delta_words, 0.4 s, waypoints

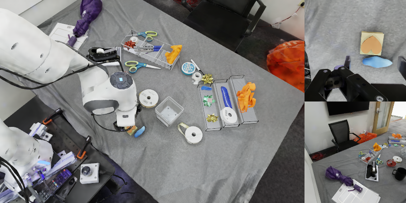R -105 888 341, -3 100 -3, 66 4 75, 77. Camera 985, 0 89 45, 100 0 0

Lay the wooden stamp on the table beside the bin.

R left 2 up 1 away 5 tipaway 1 cw 2 tipright 2 close 1
